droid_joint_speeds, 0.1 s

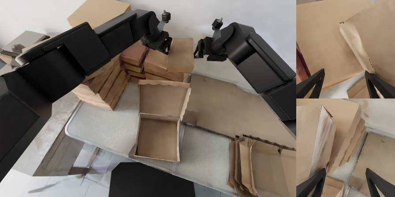R joints -40 30 38 -87 -55 -30 73, 656 -205 293, 40 25 -88, 6 -97 -25, 68. L joints 62 -8 -66 55 67 0 -64, 702 -33 293, 21 -41 -89, -66 -73 19, 70. Torso joints 20. Base. Camera 218 25 692, 50 0 -86, 0 -100 0

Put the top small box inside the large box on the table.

[-0.13, 0.08, 0.07, -0.15, -0.03, -0.16, -0.07, 0.30, 0.09, -0.03, 0.05, 0.13, 0.02, 0.06, -0.05, 0.30, 0.000, 0.000, 0.000, 0.00]
